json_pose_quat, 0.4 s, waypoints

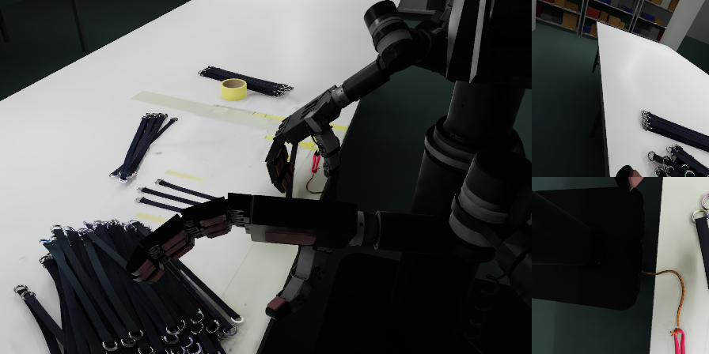R 294 -19 108, 13 76 -63, 33 -64 -70, 104, tips -36 85 166, 35 196 215, 31 222 191, 29 241 160. L 282 479 209, 57 -2 -82, -53 -77 -35, 122, tips -34 -91 164, 69 -223 214, 66 -250 188, 62 -267 155. Camera 134 862 704, 26 -78 -57, -95 -32 0
{"right": {"position": [0.294, -0.019, 0.108], "rotation": [0.408, -0.895, -0.123, -0.132], "gripper": 0.104, "thumb": [-0.036, 0.085, 0.166], "index": [0.035, 0.196, 0.215], "middle": [0.031, 0.222, 0.191], "ring": [0.029, 0.241, 0.160]}, "left": {"position": [0.282, 0.479, 0.209], "rotation": [0.091, -0.897, 0.324, -0.286], "gripper": 0.122, "thumb": [-0.034, -0.091, 0.164], "index": [0.069, -0.223, 0.214], "middle": [0.066, -0.250, 0.188], "ring": [0.062, -0.267, 0.155]}}

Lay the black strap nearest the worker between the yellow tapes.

{"right": {"position": [0.284, -0.018, 0.092], "rotation": [0.409, -0.894, -0.131, -0.128], "index": [0.035, 0.195, 0.215]}, "left": {"middle": [0.065, -0.250, 0.188], "ring": [0.061, -0.267, 0.155]}}
